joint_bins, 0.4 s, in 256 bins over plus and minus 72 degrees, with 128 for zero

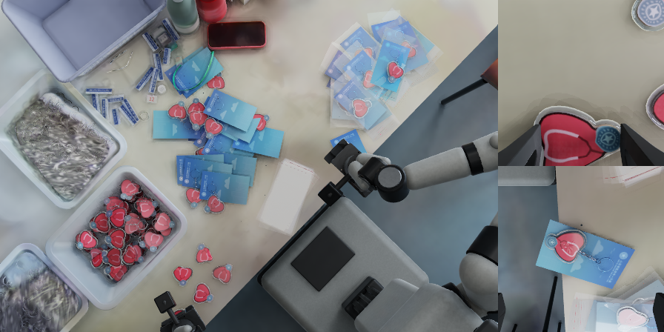R joints -55 72 -75 -140 -7 58 -58, 307 -183 178, 0 -1 -100, 100 0 0, 89. L joints 16 80 2 -117 63 54 -3, 342 394 22, 24 -6 -97, -25 -97 0, 48. Camera 424 63 1536, 5 -6 -100, -71 -70 0

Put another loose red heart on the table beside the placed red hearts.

128 128 128 128 128 128 128 255 128 128 128 128 128 128 128 110
